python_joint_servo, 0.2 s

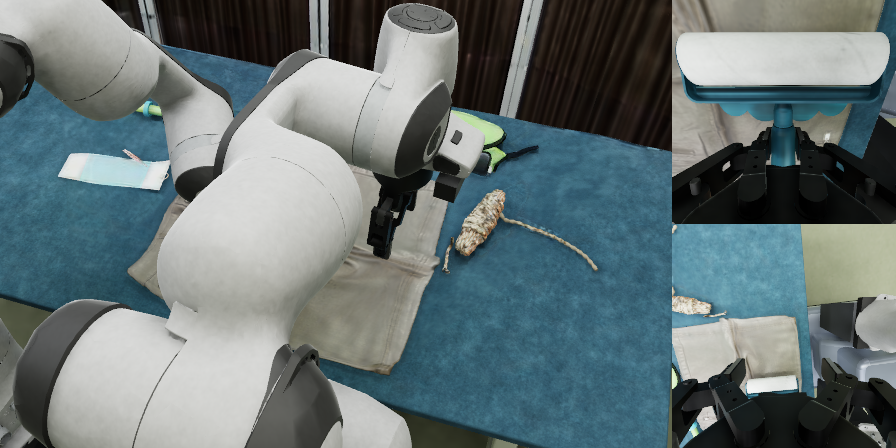R joints -1 -40 1 -155 1 112 45, 320 -250 303, -5 1 -100, -100 2 5, 85. L joints -44 11 6 -144 17 143 -11, 347 18 68, -2 27 -96, -100 -5 1, 25. Camera -307 -431 1131, 57 24 -78, 39 -92 0
right.servo_j([-0.013, -0.699, 0.010, -2.700, 0.013, 1.956, 0.791])
right.gripper.move(0.085)
left.servo_j([-0.770, 0.199, 0.106, -2.506, 0.303, 2.491, -0.191])
left.gripper.move(0.025)

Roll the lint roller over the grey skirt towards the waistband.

left.servo_j([-0.761, 0.266, 0.138, -2.507, 0.378, 2.525, -0.223])
left.gripper.move(0.000)
